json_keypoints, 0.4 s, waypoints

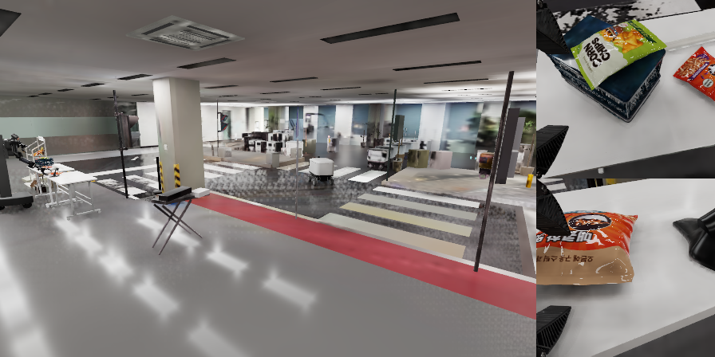R 378 -682 -9, 68 -35 -65, -58 29 -76, 78. L 314 398 355, 48 -12 -87, -84 21 -50, 79. Camera -1186 -7449 1100, 77 60 -22, 62 -79 0
{"right": {"points": [296.8, -640.4, 68.9, 406.8, -695.9, 28.3, 349.6, -667.7, -46.4]}, "left": {"points": [256.2, 413.1, 458.9, 272.2, 408.4, 330.1, 355.7, 387.8, 379.4]}}

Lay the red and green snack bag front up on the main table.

{"right": {"points": [297.1, -639.2, 61.0, 407.0, -694.8, 20.1, 349.5, -666.1, -54.6]}, "left": {"points": [256.3, 413.2, 458.7, 271.9, 408.5, 329.7, 356.1, 387.9, 379.4]}}
